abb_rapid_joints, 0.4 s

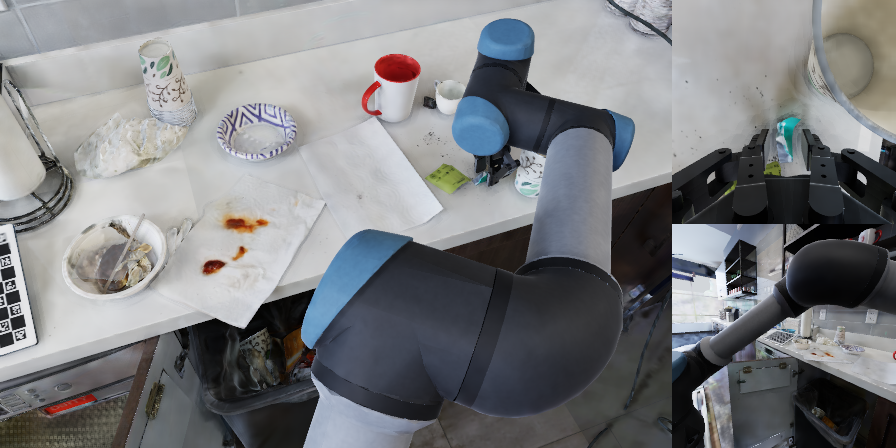R joints -221 -36 49 -108 -96 42, 713 -473 24, 1 -14 -99, -99 -12 1, 30. Camera 151 8 759, 57 -19 -80, -31 -95 0
MoveAbsJ [-220.9,-36.4,48.8,-108.3,-95.6,41.8], vmax, fine, tool0;
g_MoveTo 30.0;

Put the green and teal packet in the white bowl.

MoveAbsJ [-220.9,-36.2,49.1,-108.7,-95.5,41.8], vmax, fine, tool0;
